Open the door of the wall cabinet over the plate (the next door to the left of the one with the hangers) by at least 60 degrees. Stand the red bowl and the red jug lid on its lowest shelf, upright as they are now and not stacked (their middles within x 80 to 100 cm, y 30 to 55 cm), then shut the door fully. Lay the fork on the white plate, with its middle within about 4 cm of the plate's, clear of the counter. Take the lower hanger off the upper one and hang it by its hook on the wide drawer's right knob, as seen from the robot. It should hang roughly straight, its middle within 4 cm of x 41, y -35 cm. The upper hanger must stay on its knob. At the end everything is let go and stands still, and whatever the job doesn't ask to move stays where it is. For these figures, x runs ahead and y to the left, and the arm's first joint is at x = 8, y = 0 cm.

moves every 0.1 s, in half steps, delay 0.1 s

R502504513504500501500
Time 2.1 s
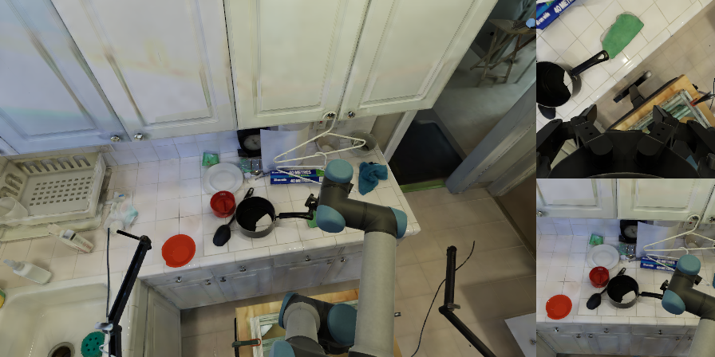C556 R550733366500600500585500448085

R504510523508498500500
R510524555516496499493
R513536578525494499493
R520550616537490497485
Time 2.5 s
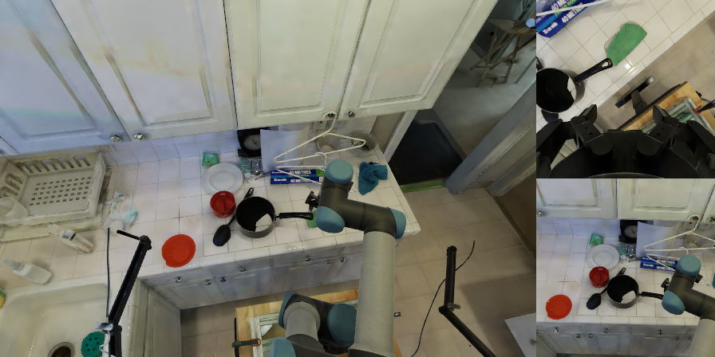C556 R552736378501599513587506450078

R524556635547488497491
R527558642552486494483
R526556636554486494491
R523550621554484492484
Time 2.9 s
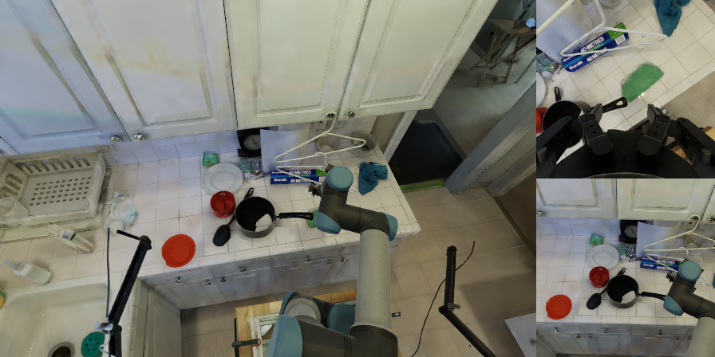C556 R556744400502591541590516460061

R523544611554484492492
R520536594553484490485
R521532582551486488492
R518526565550486485487
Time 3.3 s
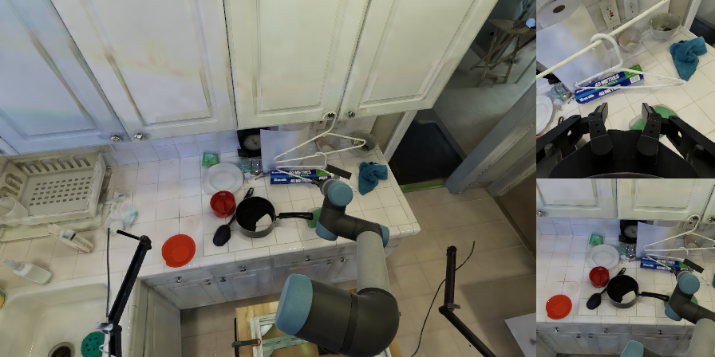C556 R560749419502571570595521476046

R518520554550486485494
R516516542549484481495
R516512534549484479500
R516510522550484475500
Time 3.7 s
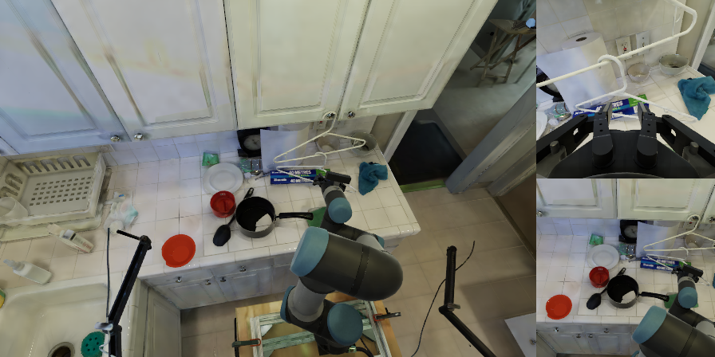C556 R563751428501545589598515491040

R516506513550486473500
R512508502539490477500
R506506499530492481500
R505506497514496491500
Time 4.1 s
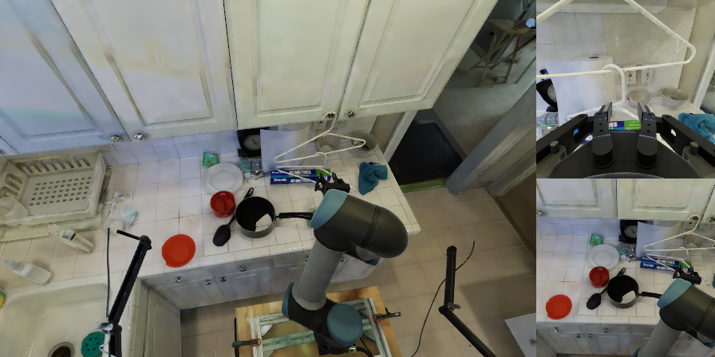C556 R565751430498519598600502501040

R502504498505498495500
R500504498
hold
hold
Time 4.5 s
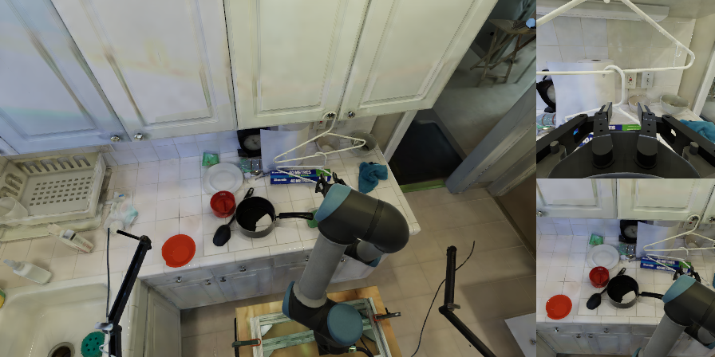C556 R565751430498517599600499502040

hold
R498504508
R498506520
R496508540500502500494
R495510554500502500494
R494512564500502500490
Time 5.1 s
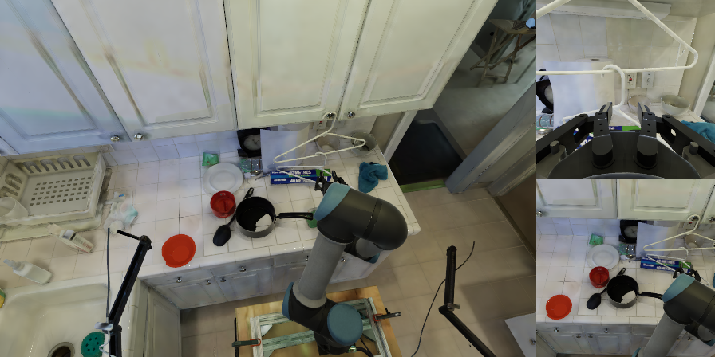C556 R565753436499517599600499501034

R495512566
R494510552500500502494
R497508538
R497506518500500502470
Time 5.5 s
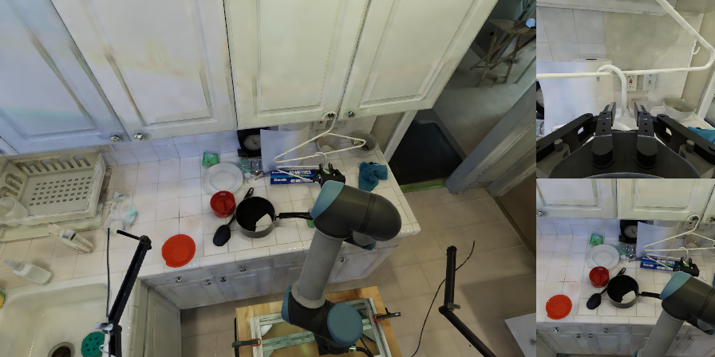C556 R564754445499517599600500501028

R498504510500500500472
R498502502500500500473
R498502502500500500488
R498502502498500500493
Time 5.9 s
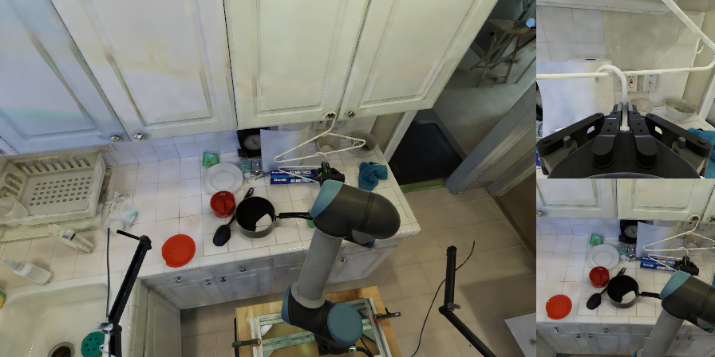C556 R564754446499516599600499501007

R498502502498500500493
R500502500500500500493
hold
hold
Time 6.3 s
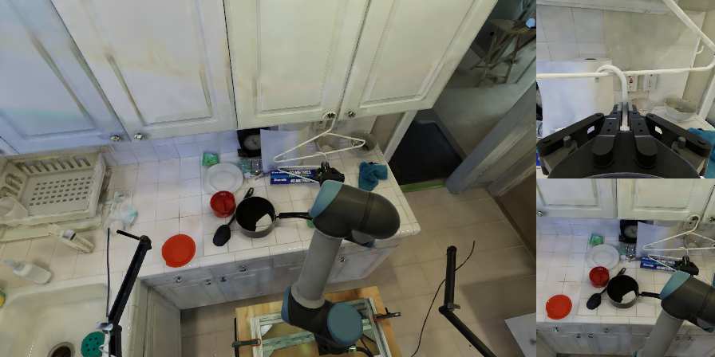C556 R564754446499516599600499501007

hold
hold
R500488500
R500476500
R501456496
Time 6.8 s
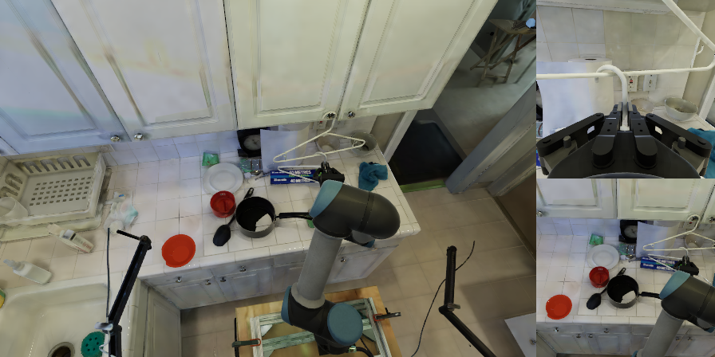C556 R564753446499517599600499501007

R502444492
R509452455
R515468422
R552490421489486496493
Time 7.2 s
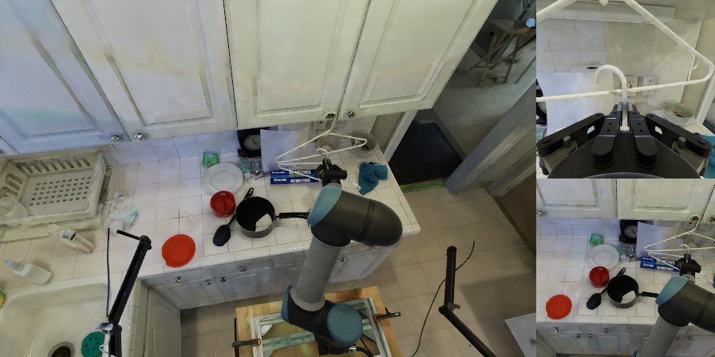C556 R565746440499517599600500501007

R584494445479474492493
R617500464475464491493
R620502462478464496493
R618504460484466499493
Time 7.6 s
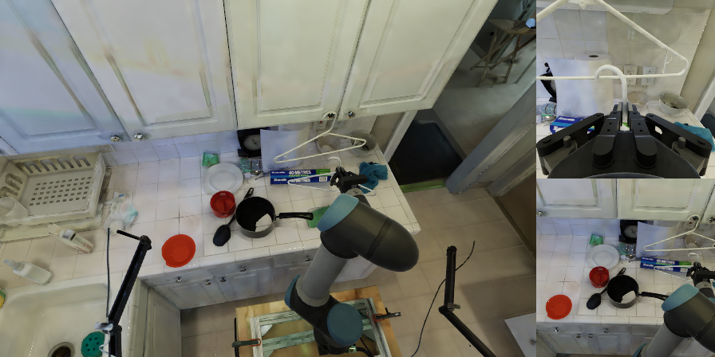C556 R582747431482531593598498520007

R615502455489470502493
R609504452495480503493
R610506450497484504493
R607512446500492502493
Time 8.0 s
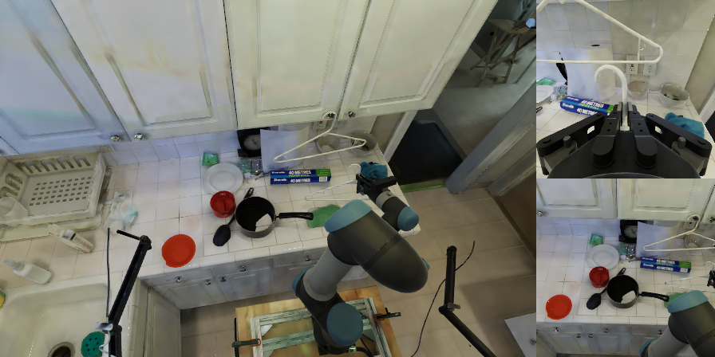C556 R602749423467536587594503534007

R607514442500494502493
R605522431494498501493
R604526425489498502493
R597540409484496501493
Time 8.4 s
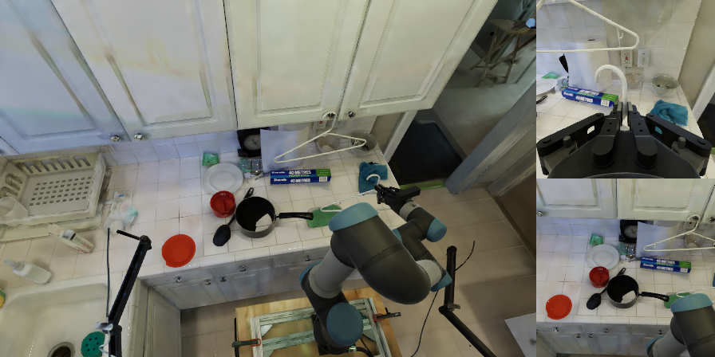C556 R620754411463539585593507537007

R593552398481494502493
R579570387480486498493
R571582386482480497493
R558602391491474492493
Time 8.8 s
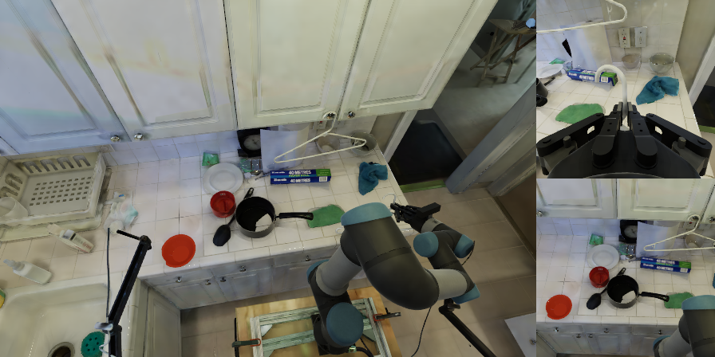C556 R636768390455549575589513545007

R551614398500474490493
R542630412508478491493
R538634420511482494493
R534644433511488498493
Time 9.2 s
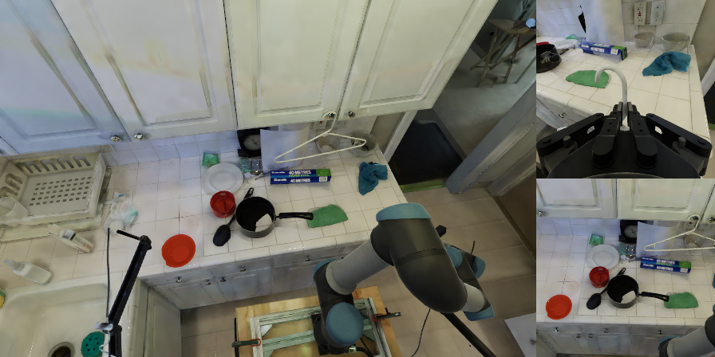C556 R642788375448549570583508556007

R532646439509490496493
R527654456507496497493
R525658468505498495493
R516660489503504496493
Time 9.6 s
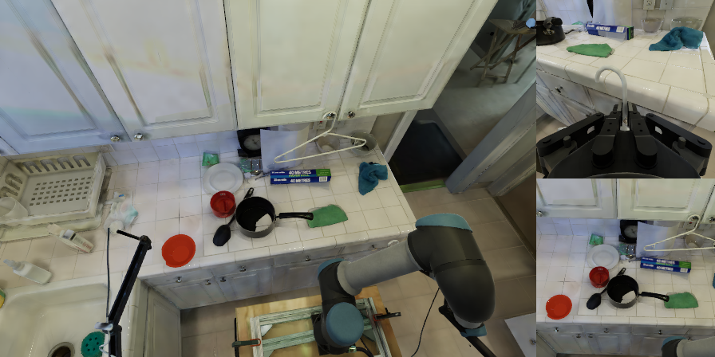C556 R646815367445546570580504560007

R514660501501508496493
R509636516498512500493
R508616524498514502493
R504576523498510502493
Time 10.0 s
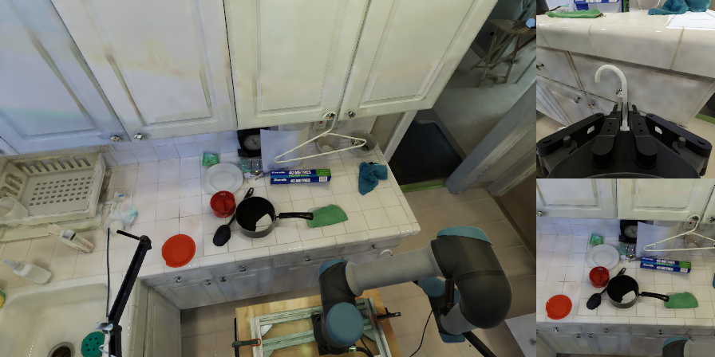C556 R648840369450547573583504555007

R502552519500508502493
R502522509
R503510505
hold
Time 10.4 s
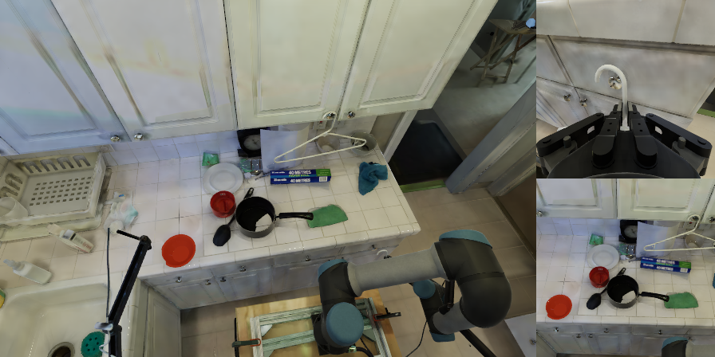C556 R647847371452546574585505552007

hold
hold
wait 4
R498498512502498502493
R495498526503498505493
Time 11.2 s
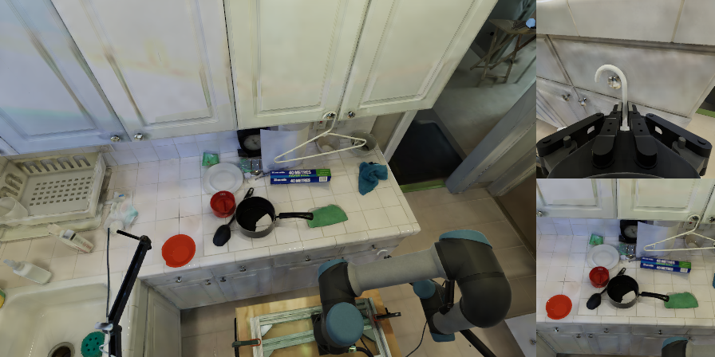C556 R648847371452546574585505552007

R492498539505496507493
R491498545506498509493
R491500545506496509493
R490504541506498509493
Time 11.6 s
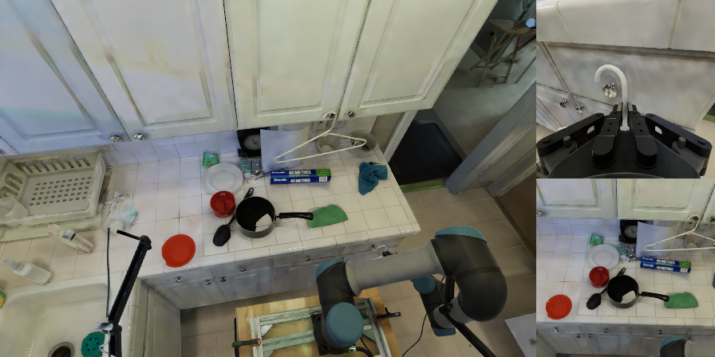C556 R647847379448541575584508554007

R489516522503498507493
R488526508
R488532498
R486532497
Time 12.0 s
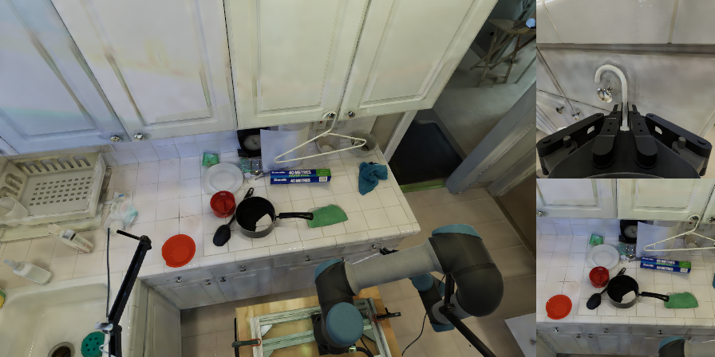C556 R645850381446538575583509554007

R486530497
R486530497
R490528498
R494524499
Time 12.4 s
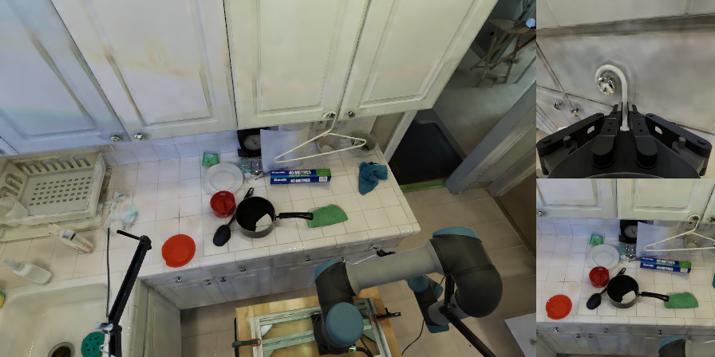C556 R643856381446538575583509554007

R498514500
R500506500
hold
hold
